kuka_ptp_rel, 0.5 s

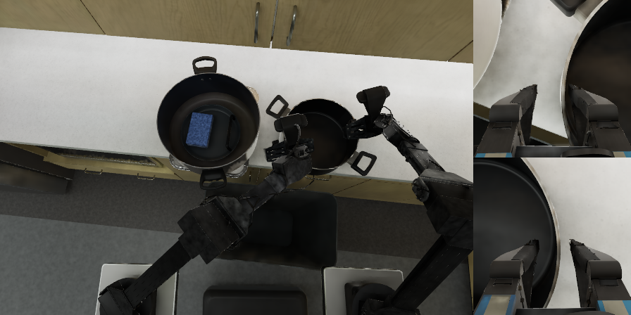R joints -9 38 6 29 25 -50, 511 -346 87, 37 12 -92, 25 -97 -2, 34. L joints -53 59 -32 41 55 -87, 454 -102 84, 53 17 -83, 25 -97 -3, 35. Camera 181 12 970, 25 3 -97, 1 -100 -3

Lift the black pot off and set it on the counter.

R: PTP_REL {A1 0.11, A2 -0.02, A3 0.22, A4 -0.26, A5 -0.32, A6 0.40}
R: GRIP(0.0)
L: PTP_REL {A1 -1.70, A2 -4.55, A3 4.13, A4 -0.30, A5 1.35, A6 -1.01}
L: GRIP(35.4)
